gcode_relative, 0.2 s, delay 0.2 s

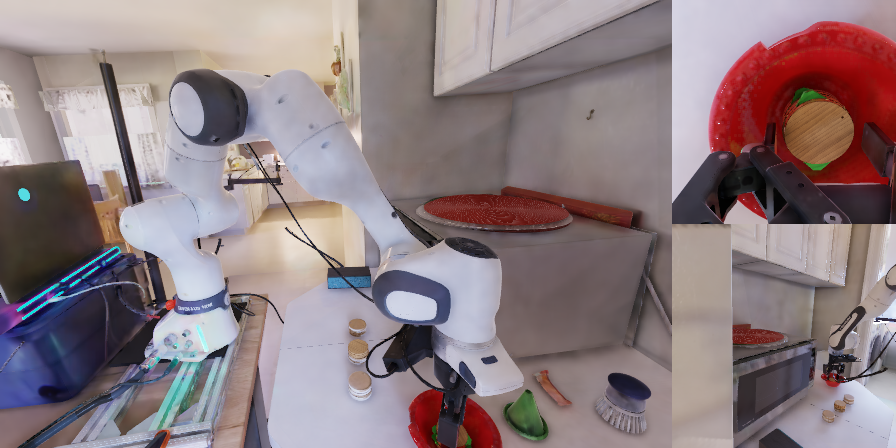R 523 -300 37, 0 0 -100, 59 81 0, 65. Camera 320 -645 523, 5 96 -28, 100 -6 -5

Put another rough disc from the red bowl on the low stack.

G4 P0
